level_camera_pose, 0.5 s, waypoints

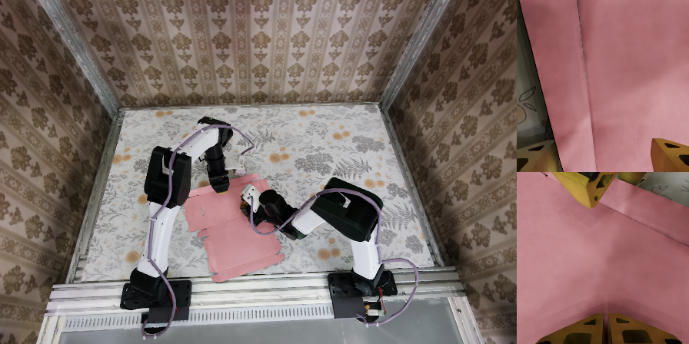R -38 921 423, -69 53 49, 58 1 81, 0. L -124 907 490, 7 94 -33, 26 -33 -91, 48. Camera 935, 1 86 52, 100 -1 0
R490730356431553549558501581000 L469727373507594467526467409048

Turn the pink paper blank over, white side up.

R494735354436560547559500580000 L469727373509594466529465411047
